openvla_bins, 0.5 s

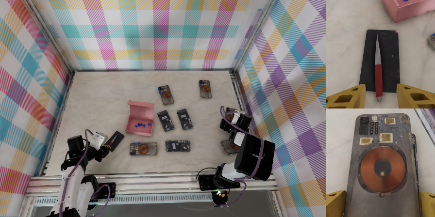R 395 90 1039, 16 -21 97, 96 25 -10, 72. L -303 194 928, 33 -14 93, 87 42 -24, 31. Camera 965, 2 -52 -86

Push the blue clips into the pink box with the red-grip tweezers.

129 128 128 128 128 128 152 128 128 128 128 128 128 87
